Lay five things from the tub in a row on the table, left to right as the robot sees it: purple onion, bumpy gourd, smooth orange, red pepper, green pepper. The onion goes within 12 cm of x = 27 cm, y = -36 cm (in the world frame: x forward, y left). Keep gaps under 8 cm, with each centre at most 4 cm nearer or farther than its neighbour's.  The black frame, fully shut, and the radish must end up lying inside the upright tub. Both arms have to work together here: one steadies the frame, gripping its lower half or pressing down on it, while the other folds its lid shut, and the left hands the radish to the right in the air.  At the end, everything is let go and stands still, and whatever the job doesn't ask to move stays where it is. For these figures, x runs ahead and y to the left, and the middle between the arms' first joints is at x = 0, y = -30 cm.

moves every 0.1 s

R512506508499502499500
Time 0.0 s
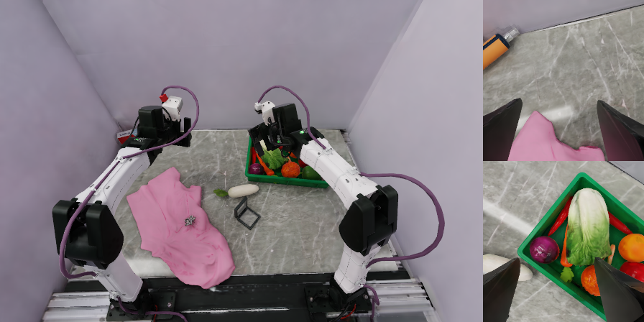C551 R522650393464560571584488552086 L442646402517545588598505479086

R523513515497505498500
R521512515497505498500
R530515520496506498500
R533511523497507498500
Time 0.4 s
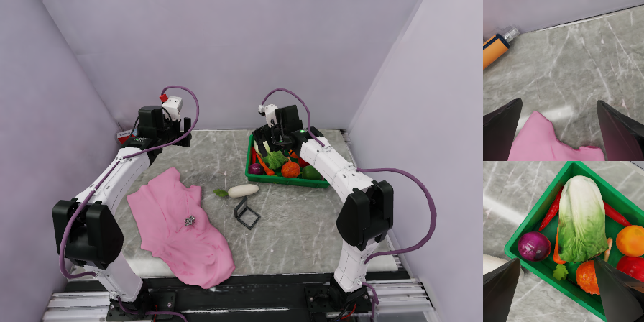C551 R528656396469565569586489549086 L442646402517545588598505479086

R537507527498507498500
R539508529498508497500
R539511528498508497500
R539513527497508497500
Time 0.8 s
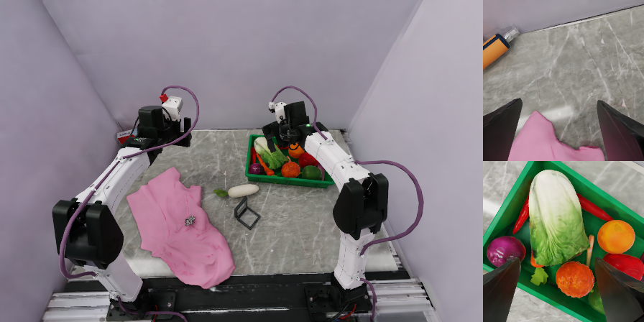C551 R538661404476568569590488542086 L442646402517545588598505479086

R528506519498505498500
R529505520498505497500
R531506520498506497500
R536508525498507497500
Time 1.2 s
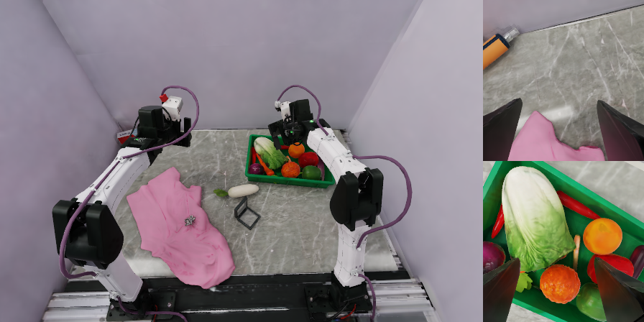C551 R545665409480571568591488539086 L442646402517545588598505479086

R542514526497509496500
R543515523496509496500
R538512519496508496500
R531507515497506496500
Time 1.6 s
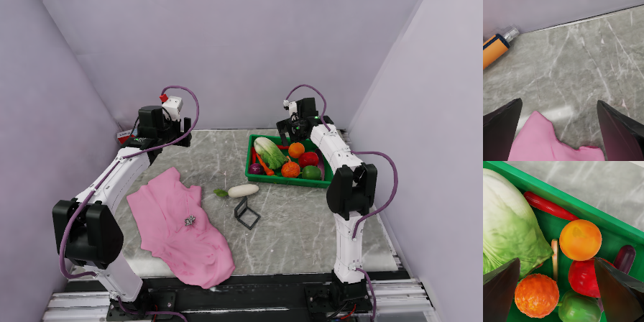C551 R555671417487574566594488532086 L442646402517545588598505479086

R523501511499505497500
R520500509499504497500
R519500508499504497500
R519500509499504497500
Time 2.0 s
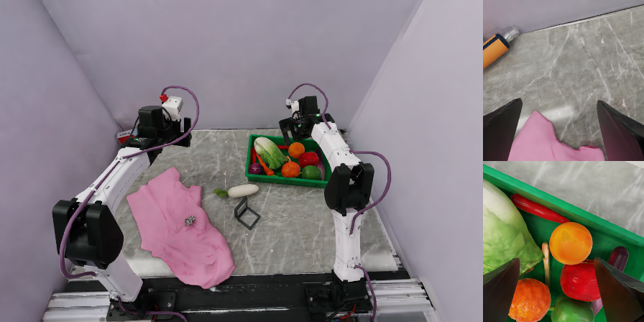C551 R559673421490575565595487530086 L442646402517545588598505479086

R520502507499504497500
R519502505499504497500
R519501505499504497500
R518499507500504497500
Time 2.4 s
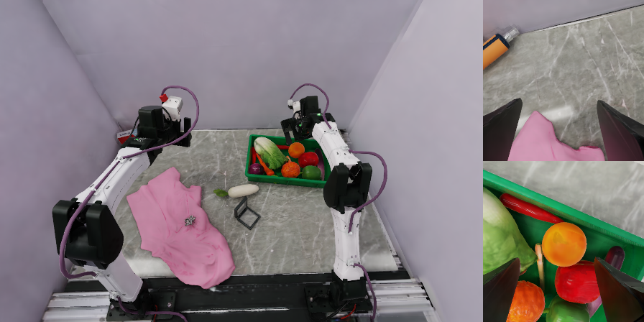C551 R562675422492577564595486528086 L442646402517545588598505479086

R517498507501503498500
R515498504500503498500
R513497503500503498500
R511496503
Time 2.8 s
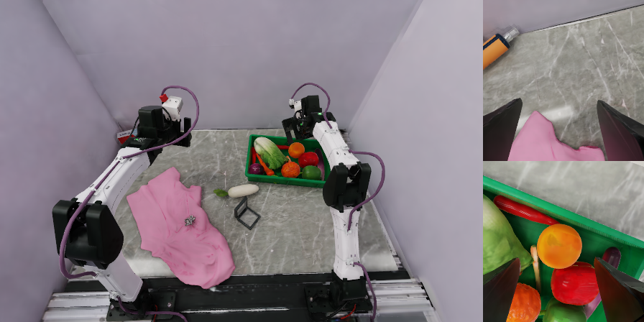C551 R563675423493577563595486527086 L442646402517545588598505479086

R510496502
R509497502
R509496502
R509496502
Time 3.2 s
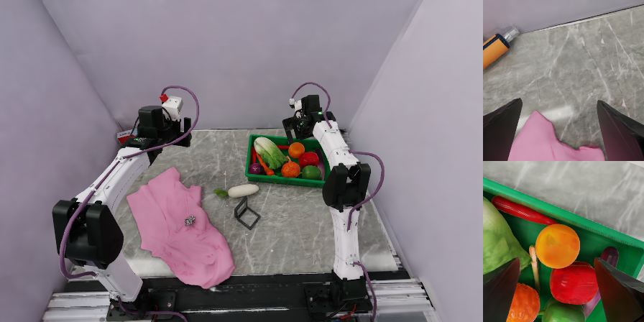C551 R564674423494577564595485526086 L442646402517545588598505479086

R507498501
R505499501
hold
hold
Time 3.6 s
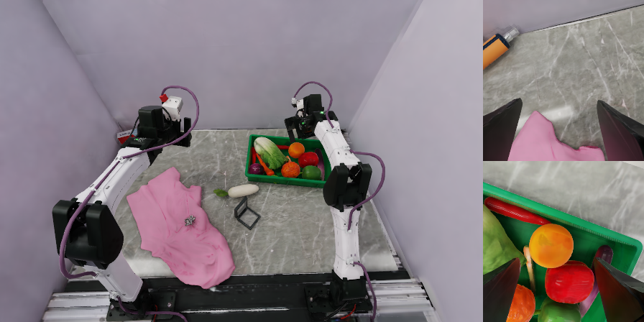C551 R566674424496577564596484525086 L442646402517545588598505479086

R498501500
R498501500
R498501500
R498501500
R498501500
R498501500
R498501500
hold
R500515499500499505500
R502530499500499510500
R502540498500499510500
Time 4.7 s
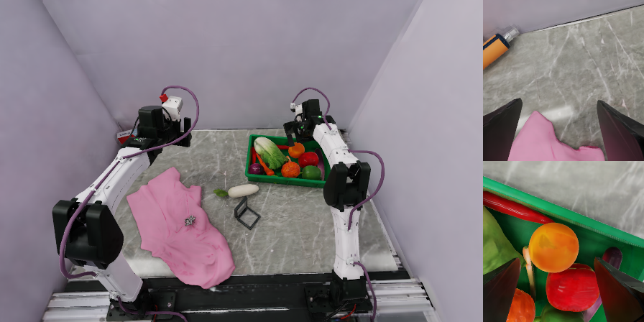C551 R566684422494580560596487526086 L442646402517545588598505479086

R503528501503500508500
R501507510509501506500
R497498513511501505500
R498497511510500505500
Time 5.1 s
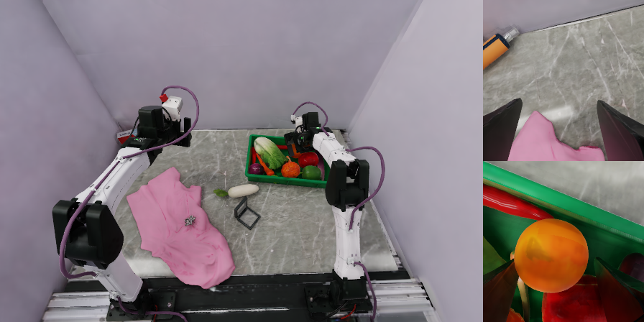C551 R568697421492581558596490526086 L442646402517545588598505479086

R501499509508500504500
R504499509508501504500
R507500508507501504500
R506499505505501503500
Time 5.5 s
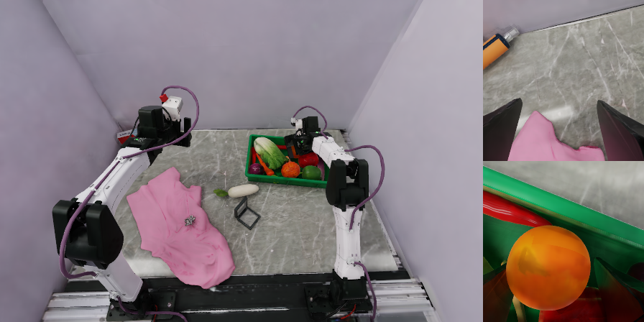C551 R569700422491579561596491526086 L442646402517545588598505479086

R504495504504500503500
R501493504504500503500
R500493502503500503500
R500494501502500503500
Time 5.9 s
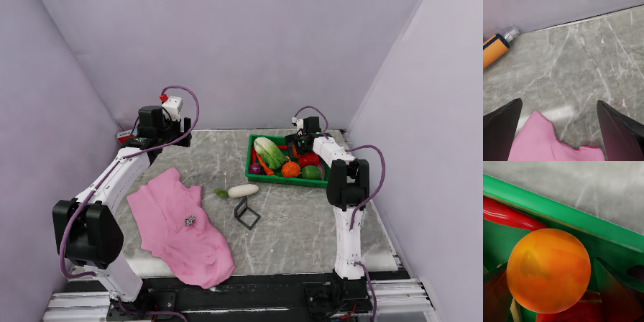C551 R569700423491577563596491525086 L442646402517545588598505479086

R500495500502500502500
R501495500502500502460
R501494500502500502460
R501491501502501501460
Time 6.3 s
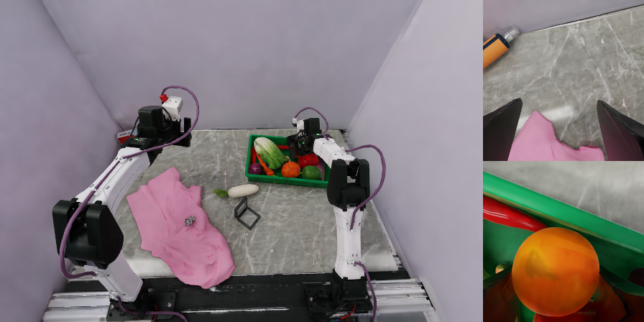C551 R569701423489577563596492526069 L442646402517545588598505479086

R501491500501501501460
R500491500501501500460
R500492500501501500460
R500483501
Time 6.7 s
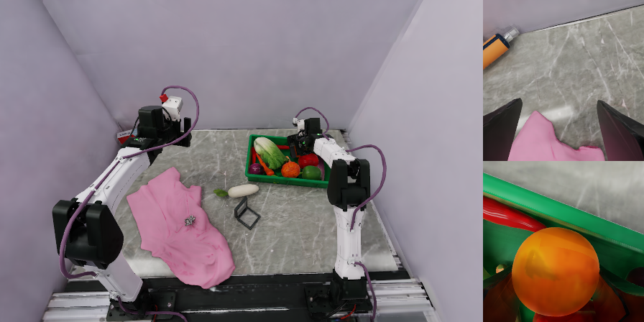C551 R569701423489577563597493525069 L442646402517545588598505479086

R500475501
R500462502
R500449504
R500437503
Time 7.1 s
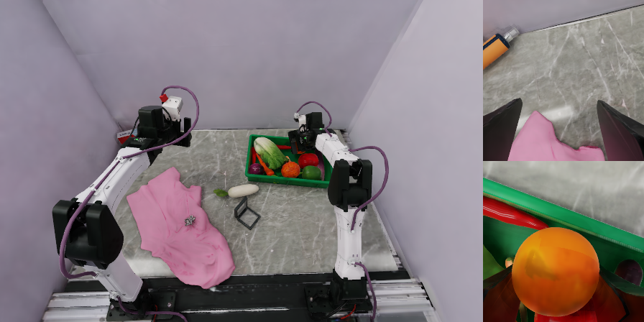C551 R569692424489576564597493525069 L442646402517545588598505479086

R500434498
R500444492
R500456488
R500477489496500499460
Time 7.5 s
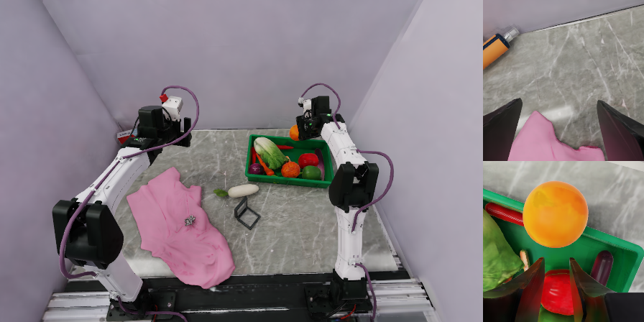C551 R569673424489574567597492524027 L442646402517545588598505479086

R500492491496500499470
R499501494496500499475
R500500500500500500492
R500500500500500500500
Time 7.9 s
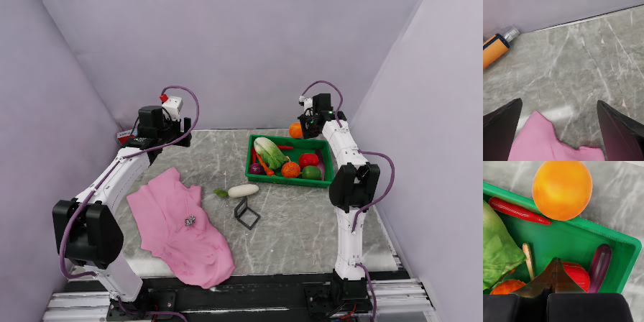C551 R569672423489575565597493525000 L442646402517545588598505479086

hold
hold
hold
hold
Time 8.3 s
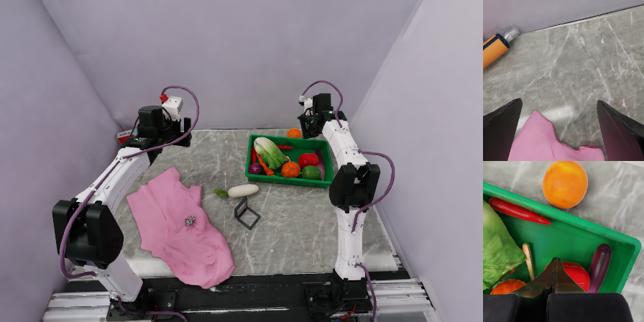C551 R569672423489575565597493525000 L442646402517545588598505479086

hold
R500504510505504504540
R501507519510508507540
R501510527514512511540
R501508535518514513540
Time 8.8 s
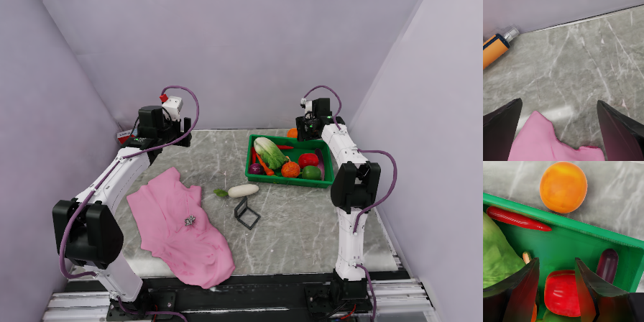C551 R569677425489572569598498517049 L442646402517545588598505479086

R501505541520514513540
R501503543520514512529
R501499536517510509508
R500509531512507506500
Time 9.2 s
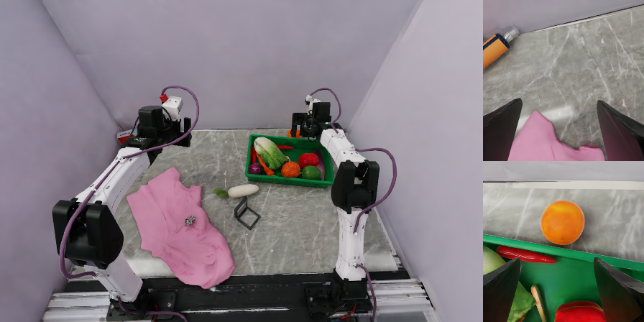C551 R569675434490559580599507508084 L442646402517545588598505479086

R502523525505505504500
R502533521501504502500
R503537517499504501500
R503533515498503500500
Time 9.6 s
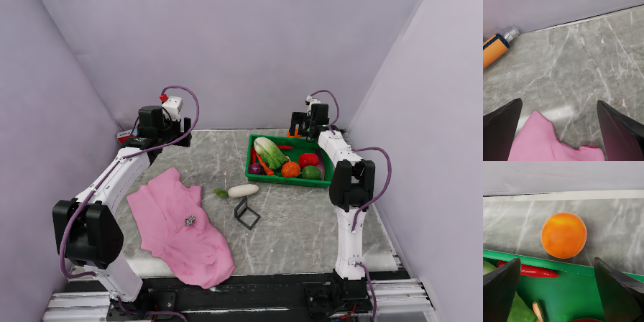C551 R568678438490554583599511505084 L442646402517545588598505479086

R503525515
R503520516
R503523515
R503527513
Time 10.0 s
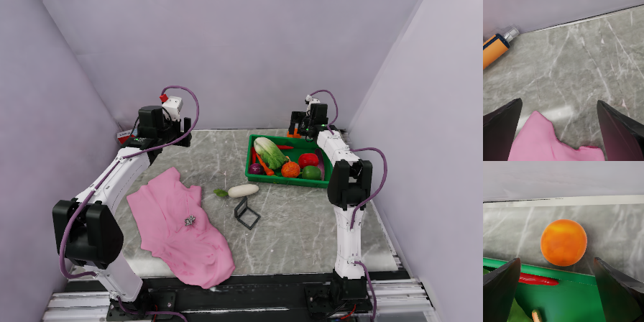C551 R568678441490552585599511505084 L442646402517545588598505479086

R503530513498502499500
R503529510497502499500
R503526507497502499500
R503522506498502499500
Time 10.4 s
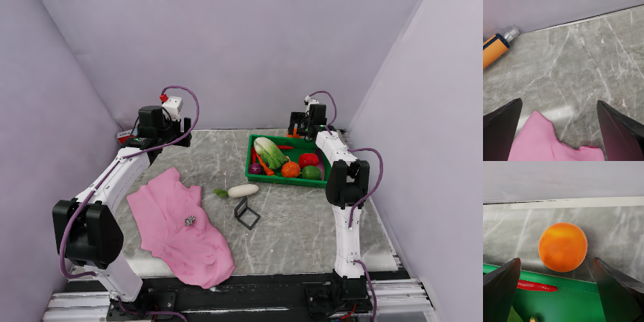C551 R568680443490553584599511505084 L442646402517545588598505479086

R503521505498502498500
R503521505498502498500
R503521505498502498500
R502520504
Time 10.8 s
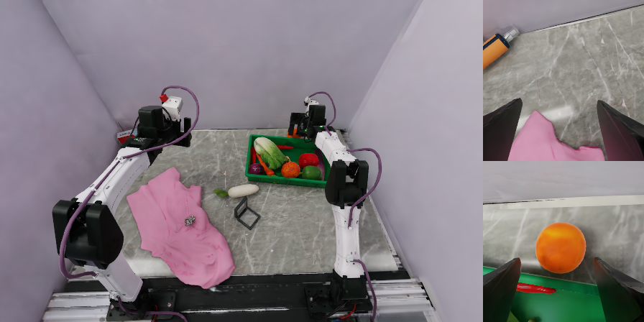C551 R569683443491554584599511503084 L442646402517545588598505479086

R501515503
R500506502
R500497502
R499492502
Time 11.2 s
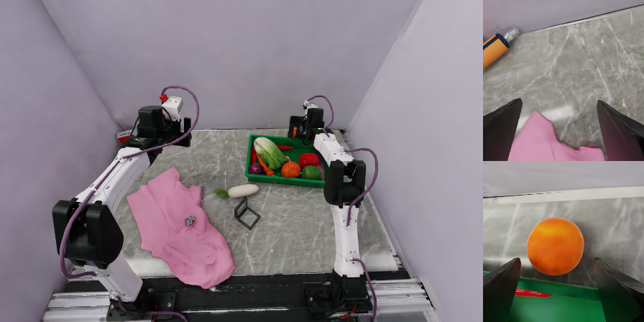C551 R570687443493555583599510502084 L442646402517545588598505479086

R498493502
R498495501
R498496500
R498498499
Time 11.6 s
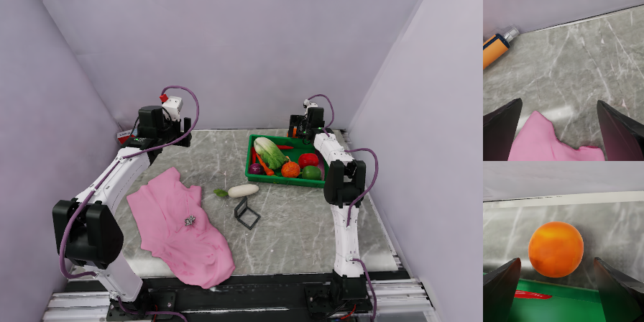C551 R570686444493554584599510502084 L442646402517545588598505479086

R498499499
R498499499
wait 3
R499502503
R498506506499499500500
R497510510
R497520510
R497534506494500500500
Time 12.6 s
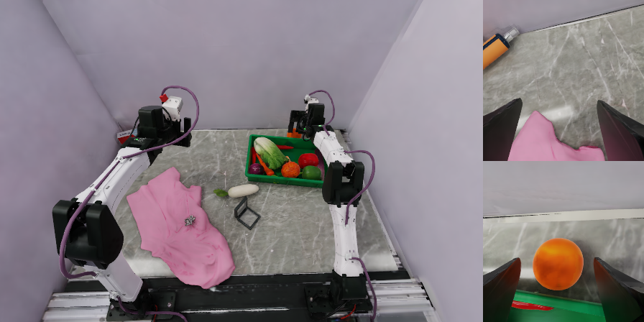C551 R570682449493549587599510503084 L442646402517545588598505479086

R497539502493500500500
R496534500493499500500
R496527500494499500500
R496520502496499500500
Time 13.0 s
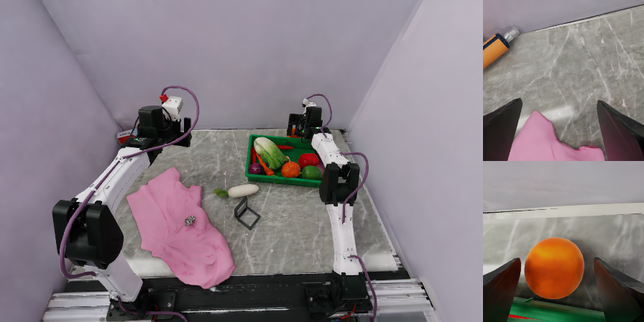C551 R570689450493552585600510502084 L442646402517545588598505479086

R496519502496499500500
R495523500496499500500
R495527500495499500500
R495527498494499500500
